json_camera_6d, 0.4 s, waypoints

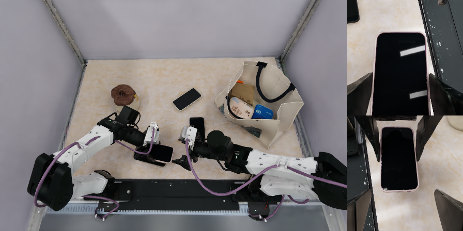R 16 133 835, -91 -7 40, 27 -84 47, 86. L -72 145 886, 84 43 34, -21 82 -54, 75. Camera 955, -4 -49 -87
{"right": {"position": [0.016, 0.133, 0.835], "rotation": [-0.302, -0.541, -0.785, 0.269, -0.838, 0.474], "gripper": 0.086}, "left": {"position": [-0.072, 0.145, 0.886], "rotation": [0.508, -0.380, -0.773, -0.208, 0.817, -0.538], "gripper": 0.075}}

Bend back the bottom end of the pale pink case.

{"right": {"position": [0.015, 0.134, 0.835], "rotation": [-0.281, -0.529, -0.800, 0.260, -0.845, 0.468], "gripper": 0.086}, "left": {"position": [-0.062, 0.134, 0.871], "rotation": [0.429, -0.352, -0.832, -0.255, 0.836, -0.485], "gripper": 0.060}}
